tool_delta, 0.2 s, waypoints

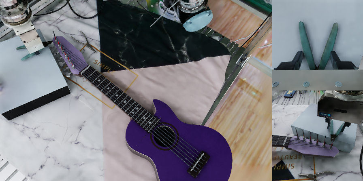R -326 682 525, 1 100 0, -56 1 83, 50. Camera 758, 5 88 47, 100 -6 0

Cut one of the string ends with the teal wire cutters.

R498500495500495500501
